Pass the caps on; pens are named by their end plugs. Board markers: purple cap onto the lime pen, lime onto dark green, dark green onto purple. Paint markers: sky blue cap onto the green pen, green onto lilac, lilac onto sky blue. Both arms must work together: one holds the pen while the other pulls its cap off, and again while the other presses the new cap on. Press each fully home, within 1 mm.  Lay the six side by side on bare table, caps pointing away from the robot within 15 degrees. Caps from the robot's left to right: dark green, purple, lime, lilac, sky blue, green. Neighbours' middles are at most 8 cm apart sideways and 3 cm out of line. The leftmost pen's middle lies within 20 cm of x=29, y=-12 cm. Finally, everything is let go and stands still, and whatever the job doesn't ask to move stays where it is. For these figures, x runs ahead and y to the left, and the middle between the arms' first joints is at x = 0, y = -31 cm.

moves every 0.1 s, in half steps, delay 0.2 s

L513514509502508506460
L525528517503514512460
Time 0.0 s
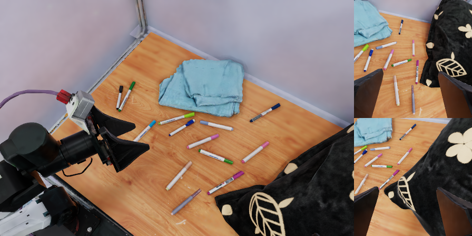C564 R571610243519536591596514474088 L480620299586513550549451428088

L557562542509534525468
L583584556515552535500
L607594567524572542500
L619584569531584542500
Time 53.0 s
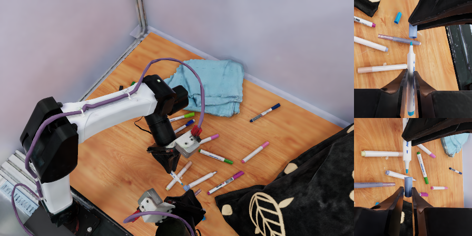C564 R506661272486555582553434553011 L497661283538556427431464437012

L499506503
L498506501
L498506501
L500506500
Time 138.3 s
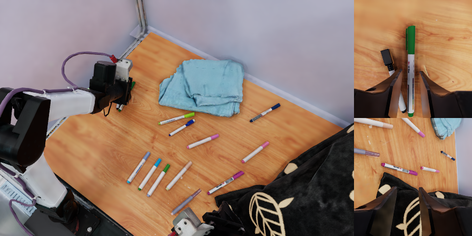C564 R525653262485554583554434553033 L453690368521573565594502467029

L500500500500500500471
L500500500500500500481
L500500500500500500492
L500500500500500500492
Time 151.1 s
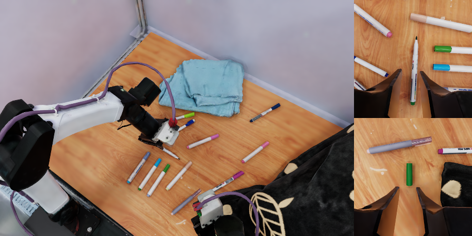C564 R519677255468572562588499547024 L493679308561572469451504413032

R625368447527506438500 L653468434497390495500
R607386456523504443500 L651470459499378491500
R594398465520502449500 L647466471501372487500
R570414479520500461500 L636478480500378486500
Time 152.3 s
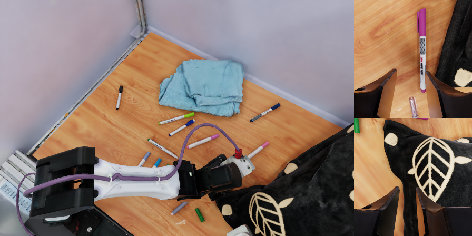C564 R545653240499572570579458544024 L535686284553579531546503411046

R503458519521500499500 L543454501507496481500
R501478513512500500500 L540456500507498481500
R501494509 L539458499508498483500
R499500506 L535464499506500484500
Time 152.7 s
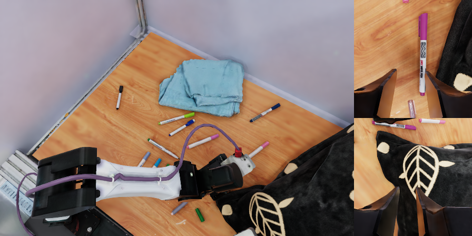C564 R546646243499564577579453540024 L536685284554578532549503413046

L523474499505500490500
L509486504501500494500
L500494504
L498498501
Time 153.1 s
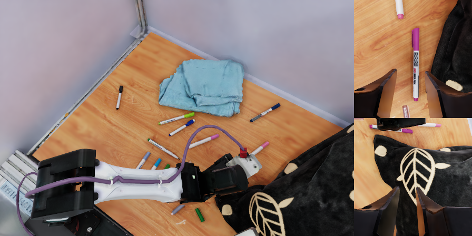C564 R546644244500562578579452539024 L541681284559573535549502413046

L497498502
L498498501
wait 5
L503508498500500500483
L510520494500500500483
L515536493500500500486
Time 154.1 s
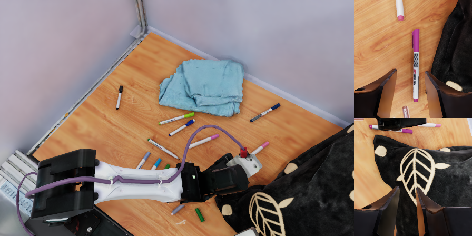C564 R546644244500562578579452539024 L541681284559573535549502413044

L519554493
L516562492
L509560492
L506544491
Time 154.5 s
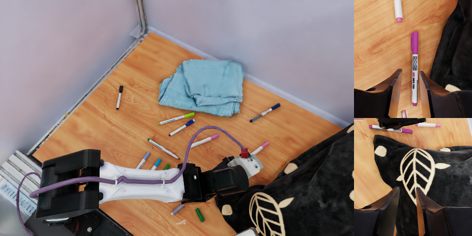C564 R546644244500562578579452539024 L542683284559573535549502413029

L504534491
L499532491
L494536490
L491538489500500507500
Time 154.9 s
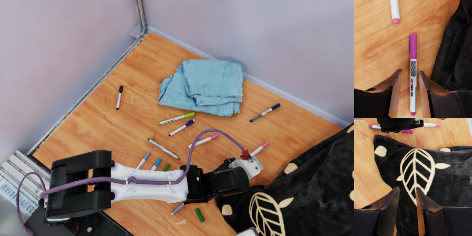C564 R546644244500562578579452539024 L544686284560572535549501413029

L489538490500500507500
L488538489500500507500
L488536489500500507500
L487532491500500507500
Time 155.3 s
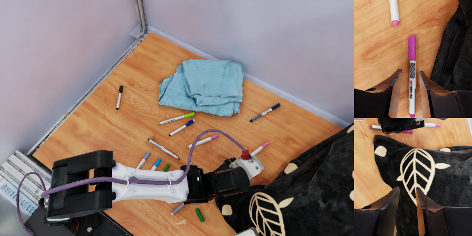C564 R546644244500562578579452539024 L545686284561571535549501413029

L487524494
L490514499
L494504502
L497502502
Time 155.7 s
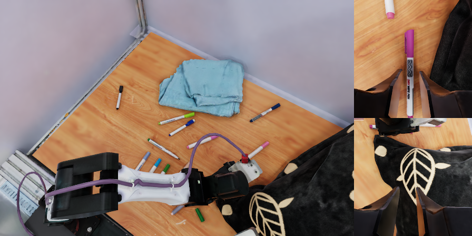C564 R546644244500562578579452539024 L544690283559573534549502413029

hold
hold
hold
hold
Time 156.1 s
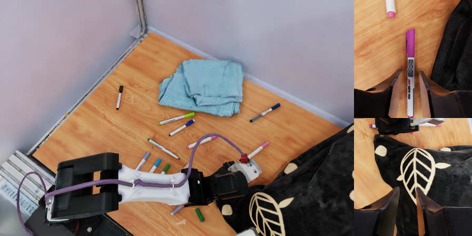C564 R546645243500563578579452539024 L544690283559573535549502413029

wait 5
L497502499500500500472
L497502499500500500472
L497500499501500502481
L497502502499500503492
L496502500499500503492
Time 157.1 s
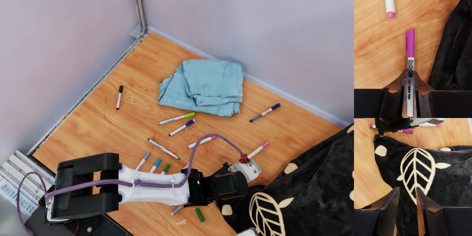C564 R546645243500563578579452539024 L544690283560572535549501413009

L496502500499500503492
L496494500
L497488502
L496478500
L496468500
L496458500
L500448500
L506424501
L511402502
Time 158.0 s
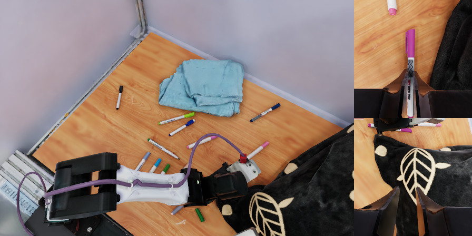C564 R546645243500563578579452539024 L542690283558574535549503413009

R483502511501498497512 L508384502498510489492
R466506521502494496512 L508368502495520484492
R422512549505486490509 L490376499488544481492
R388516578510480486500 L470394498483566480492
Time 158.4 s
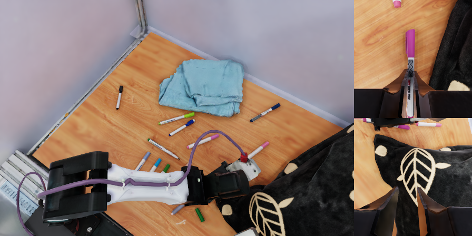C564 R545645244499563578578452540031 L539686282553578534548505413009

R363520598515478483500 L448416497477584482492
R355514611523480483500 L431436489474598486492
R365498612529484486500 L434440473473608487492
R369478611534486490500 L430438464471614488492
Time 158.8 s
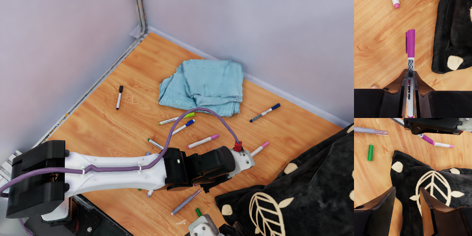C564 R527653252492567574567448554036 L531674284561578514528495404009

R390464600535488495500 L426438457469616489492
R405466586530488495500 L424430458469616489492
R435472562524492497500 L434424463470608486492
R452472544519494497500 L433440462469600491492
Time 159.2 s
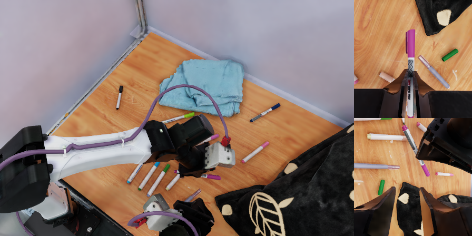C564 R508657266489563577557441557036 L518671283556579476485481403009

R470474528515496498500 L434460459469584496492
R481474519513498499500 L438464461470572498492
R487478513512498500500 L453462466475552494492
R490480511511498498500 L470458474477538491492
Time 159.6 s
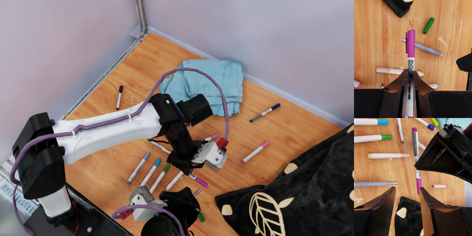C564 R502656271487559580555437555036 L509665282538576447446472420009

R491482508509498499500 L484462479481522488492
R493484507508500497500 L498466485484512489492
R494488506506500498500 L508470490485506488492
R496490505 L515472493487502487492
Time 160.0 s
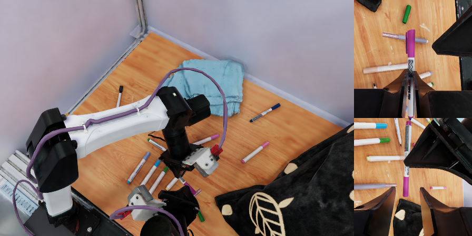C564 R501655272487557581554436554036 L502664279526574437433466433009

R498494504 L517472494487500487492
L517474494488498489492
L516476495489498490492
L511482495490498492492
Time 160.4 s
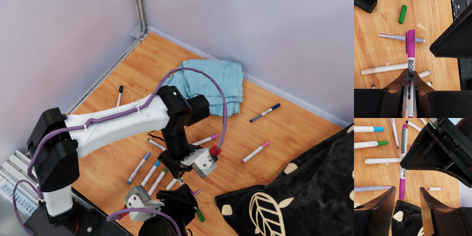C564 R501654273487555582554434552036 L502663279525572435431466436009

L506490494492500495492
L502496496
hold
hold
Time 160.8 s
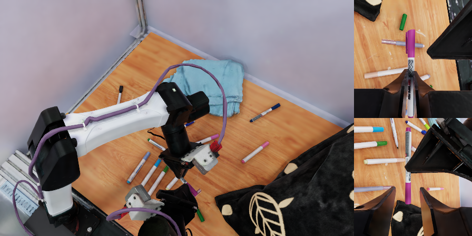C564 R501654273487555582554434552036 L503660278528568433431466437009

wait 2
R513510494
R529520489
R541534493500502500500
R554550496
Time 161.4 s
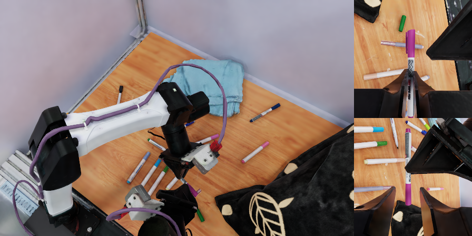C564 R501654273487555583554434552036 L503660278528567432430466437009

R548540505
R537528510
R517512508503498505500
R508508502503496505500
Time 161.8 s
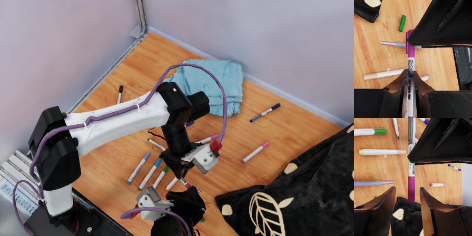C564 R507660273490557582554434552036 L503660278528567432430466437009

R507512496
R507514493
R511516491
R512514493
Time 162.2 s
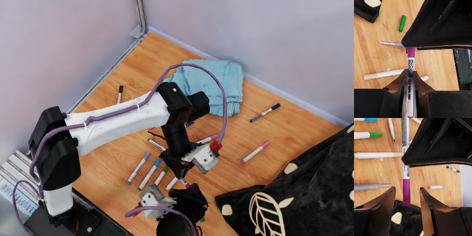C564 R507660274488554583555434551036 L503660278528567432430466437009

R510512494
R507502496
R502494499
R500492500
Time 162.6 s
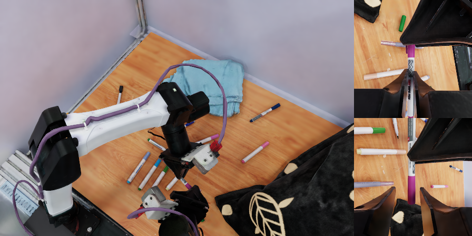C564 R508663273488556582554434553036 L503660278528567432430466437009

R500494500
hold
hold
hold
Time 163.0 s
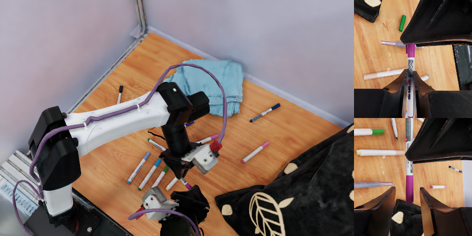C564 R508661273487555583555434552036 L503660278528568432430466437009

hold
R500500500499502498464
R502500499499502498464
R502500499499502498476
R503502501497502499491
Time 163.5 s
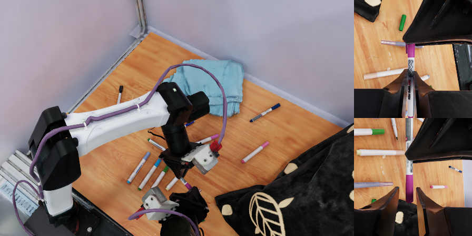C564 R508661273487554583555434552018 L503660278528568432430466437009

R503504501497502499491
R502502499497502499491
R504502495 L498500504
R506502491 L495500508
R515502486 L488500515
R518502479 L481500522
R526504470 L473500532
R533508463 L465502541
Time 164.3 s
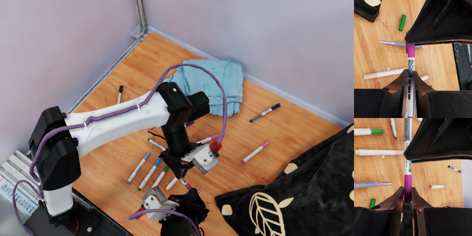C564 R508661273487554583555434552010 L503660278528567432430466437009

R546512452 L460508549507500503492
R559520444493504493491 L458514557510500505492
R563538434485510495491 L459522559514498508492
R565552431476514499491 L458528564521498510492
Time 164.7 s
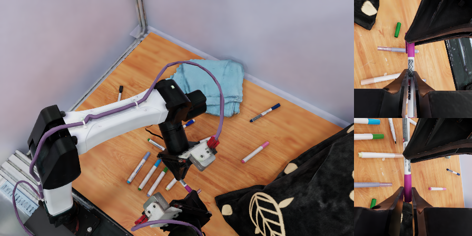C564 R508657271481549585556435551011 L503656276531560426428464440009

R549580424459524517491 L455536571524498516492
R536606415442532532491 L454542577530498517492
R505608421439532553491 L467528549517498513492
R476600428440530569491 L483516511507504507492
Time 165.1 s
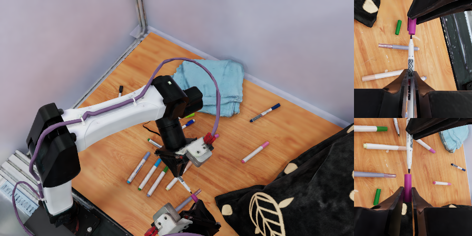C564 R513659264481553582562442552011 L500657281532563429430465438009

R466592434445526570491 L494508494502506503492
R462584439447524566491 L498504489
R463586452459518552491 L500502488
R467592462467512542491 L501500490
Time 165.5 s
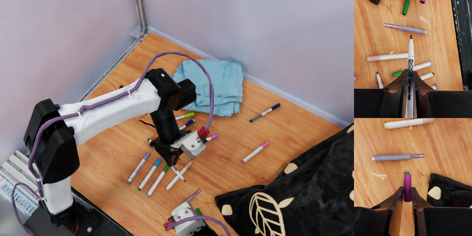C564 R513671255476566571582474551011 L497660287529569434431468435009

R477588474479506527491 L500498493
R480572491491504520491 L498498494
R480542506501500513491 L498498494
R481526512506498513491 L500496496
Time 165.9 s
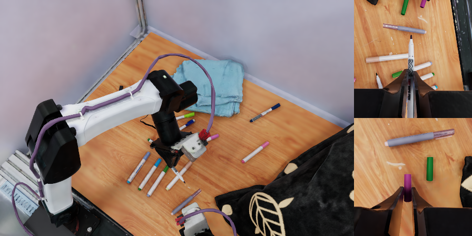C564 R511685248471574560588497547011 L497660286528569434430467436009

R484516512506498510491 L500498496
R488514507505498508491 L500498496
R490514504 L501498497
R492514498 L501498497
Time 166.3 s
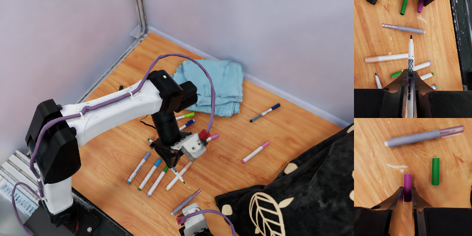C564 R510689249469572562589499546011 L497660286528569433430467436009

R495514496
R496514493
R496514493
R496514493
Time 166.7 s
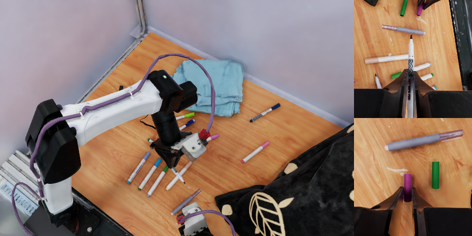C564 R509689250468571563589499546011 L497660286528568433430467437009

R497512492
R499512491
R501512490494498499491
R502512489493500497491
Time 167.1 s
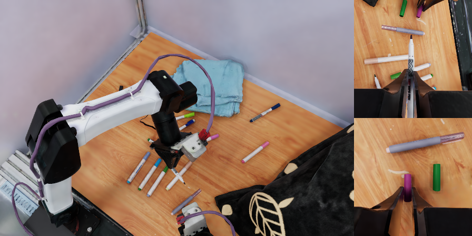C564 R508689250467569564589500546011 L497660285528568433430466437009

R502512489493500497491
R504512488493500497491
R505512490493500497491
R505512490493500497515
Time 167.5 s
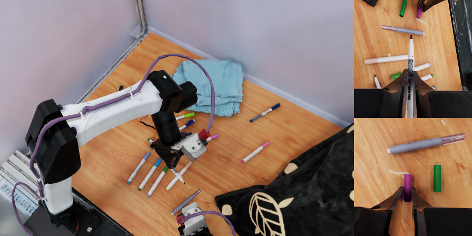C564 R508689251466569564589501547011 L497660285528568433430466437009

R505510490493500497515
R505510490493500497514
hold
R504500500
R504500500
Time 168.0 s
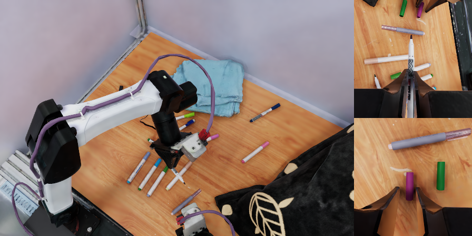C564 R508690249465571562588502547024 L497660285528568433430466437009

R504500500
R504492502502502499500
R502484503504502500500
R500474507508502502500
R498462511512502504500
R497444514515502505500
R496426519518502505500
R507424538515502505506
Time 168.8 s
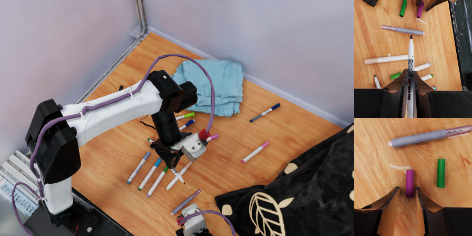C564 R509690248466572560588502547024 L497660285528568433430466437009

R516428556515500505506
R528446577511500502505
R535462585510496501500
R523474573510492501500
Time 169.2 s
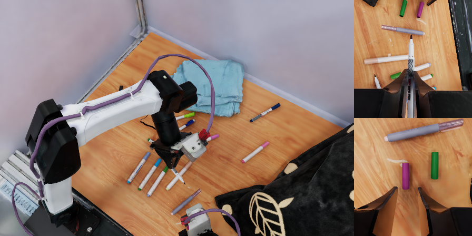C564 R512687248468574559589503545030 L497660285528568433430466437009

R512470564513490501500
R495458553520488502500
R485448552524488504500
R484448550525492503500
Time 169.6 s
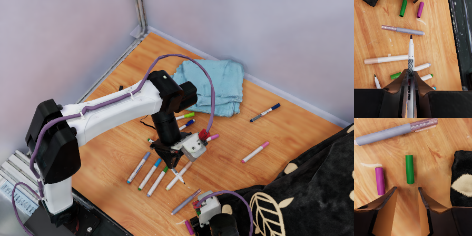C564 R519690252470578554590505542030 L497660285528568433430466437009

R484448550524494504500
R485448552524494504500
R485448552524494504500
R487452546524496504500
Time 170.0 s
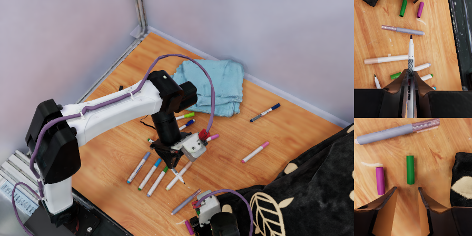C564 R519690253469578554589505544030 L497660285528568433430466437009

R491466531518498503500
R496478519514500503500
R499484513508500502500
R498488508506500501500
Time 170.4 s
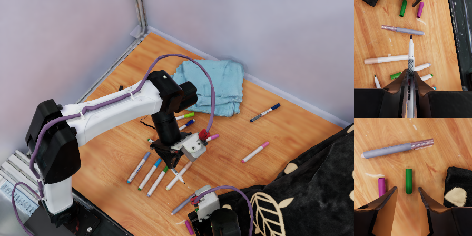C564 R517685258467574559589502546030 L497660285528568433430466437009

R499494503
hold
hold
hold
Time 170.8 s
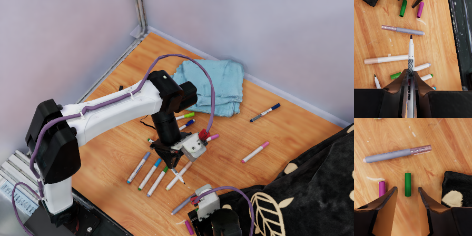C564 R517684259467572561588501547030 L497660285528568433430466437009

R499514498
R497528499
R499540498
R500554493
R502560485492502498500
R503556479492502498500
R503544482493502500500
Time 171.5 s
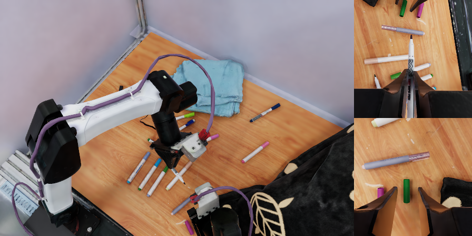C564 R516685261466569563588501547030 L497660285528568433430466437009

R503536482494502499500
R503534482492502498500
R503534479489502498500
R504536476489502498500
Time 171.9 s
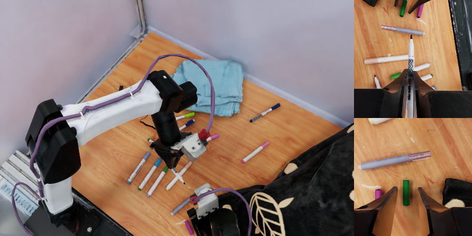C564 R516687262466568564588500547030 L497660285528568433430466437009

R504536476489502498500
R505532478489502498500
R502522485492500498500
R501508494
